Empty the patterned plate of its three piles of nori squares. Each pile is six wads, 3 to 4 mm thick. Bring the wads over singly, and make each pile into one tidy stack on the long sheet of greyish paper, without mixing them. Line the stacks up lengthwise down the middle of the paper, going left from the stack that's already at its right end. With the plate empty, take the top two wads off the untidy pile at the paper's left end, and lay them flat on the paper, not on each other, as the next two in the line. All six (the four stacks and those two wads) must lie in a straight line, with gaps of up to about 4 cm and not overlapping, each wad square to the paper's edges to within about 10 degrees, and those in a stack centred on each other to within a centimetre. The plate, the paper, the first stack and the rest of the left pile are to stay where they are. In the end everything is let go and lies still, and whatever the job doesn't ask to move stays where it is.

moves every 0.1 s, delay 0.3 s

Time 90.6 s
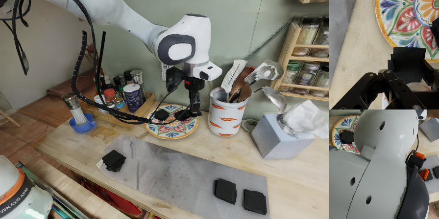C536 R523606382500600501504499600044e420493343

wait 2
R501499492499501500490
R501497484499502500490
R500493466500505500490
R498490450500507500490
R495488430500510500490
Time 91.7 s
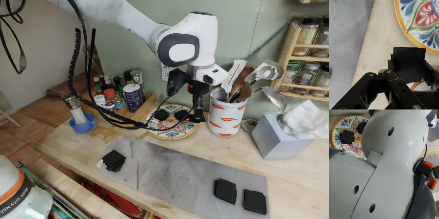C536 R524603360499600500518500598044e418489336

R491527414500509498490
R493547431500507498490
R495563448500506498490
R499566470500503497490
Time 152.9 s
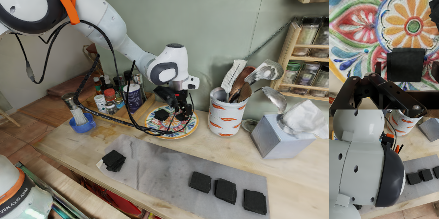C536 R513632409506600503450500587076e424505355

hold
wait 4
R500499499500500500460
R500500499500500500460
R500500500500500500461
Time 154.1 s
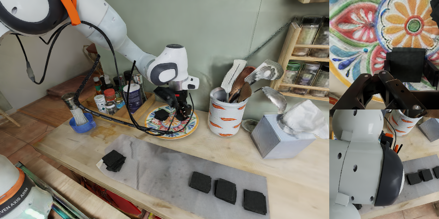C536 R514632410506600503450501586045e424505355

R498497500500500501489
R498491500
R497485500
R497474499500503502490
R496464497499505503490
R492452484499508504490
R488444473498511504490
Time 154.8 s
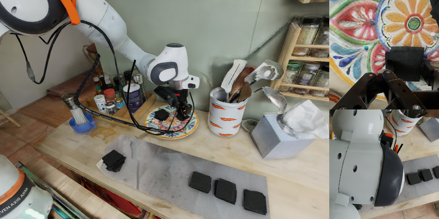C536 R514631410506600503450501586045e423504354

R483451460498512505490
R476461450498512505490
R474476454499510504490
R475486461499508504490
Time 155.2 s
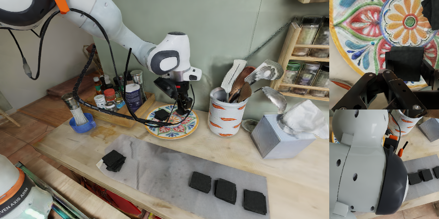C536 R514618406504600502456500590045e420499350

R479493475499506503490
R483496486499504502490
R487496492499503501490
R490496495
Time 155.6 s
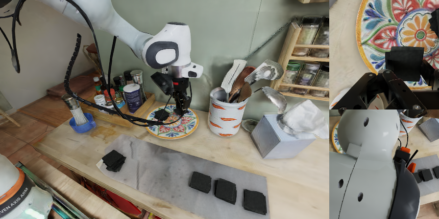C536 R510612395501600501463500593045e416492345

R491496496
R492495496
R493495496
R495496497
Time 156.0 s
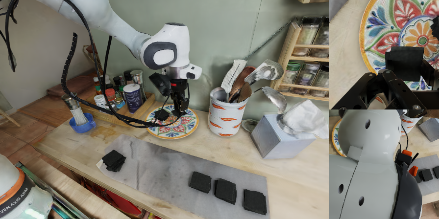C536 R509613394500600500464500593045e415491344

R497497498
hold
hold
R501502501
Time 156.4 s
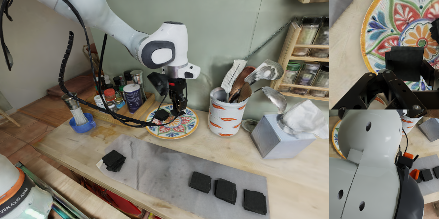C536 R507611393500600500466500594045e414490343

R501502501
R501502501
R501502501
R501502501
R501502501
R501501501
R501501501
R503500494500502500490
R504498488500504500490
R508495471500510500490
R511492456500514500490
R513489437501520500490
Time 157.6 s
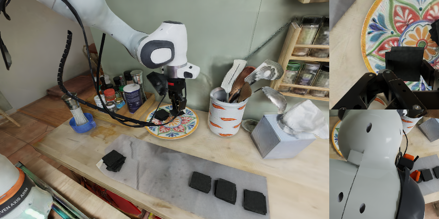C536 R507611392500600500467500594045e414489342

R513485425501523500490
R512484418502527500490
R511485416502528500490
R510490417502529500490
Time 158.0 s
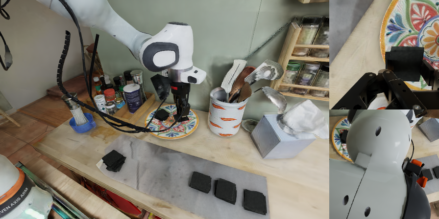C536 R512610377500600498484502599045e414488338

R510495419502529500490
R510504421502527500490
R511511423502526499490
R511524436503522499490
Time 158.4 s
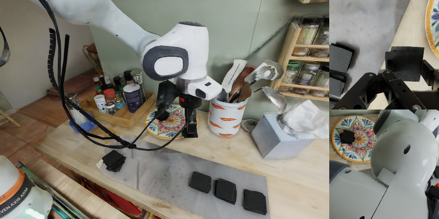C536 R517608350499600498513502599045e414486331

R512537446503519498490
R511543466502513498490
R510545480501508498490
R509537493501503497490
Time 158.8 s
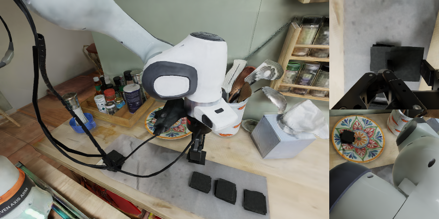C536 R518612327498600499536502593045e418486328

R508530499502500497490
R508520501502499497490
R508512500502499497490
R508506499503499497490
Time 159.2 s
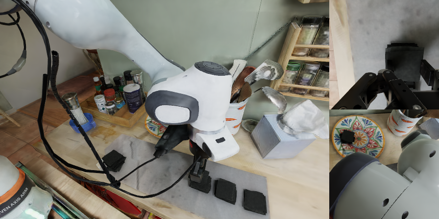C536 R519626322497600498543503590045e424491330

R508502499503499497490
R508500499503499498490
R508500499503499498490
R508500500503499498490
